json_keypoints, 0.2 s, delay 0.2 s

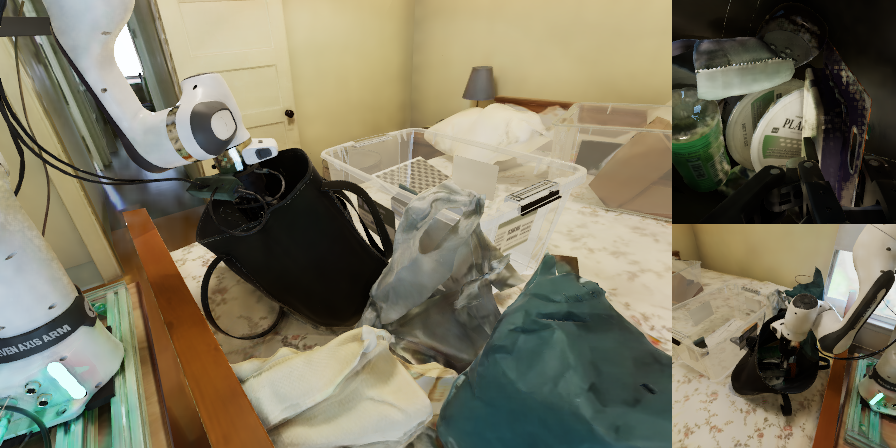R 409 116 150, 21 -9 -97, -39 91 -17, 23. Camera 193 -550 544, 45 75 -49, 84 -53 -5
{"arm": {"points": [384.3, 127.6, 266.8, 417.5, 97.1, 153.6, 400.9, 135.8, 146.4]}}

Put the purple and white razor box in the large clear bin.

{"arm": {"points": [339.9, 119.2, 342.5, 368.7, 96.2, 227.9, 363.6, 115.3, 224.5]}}
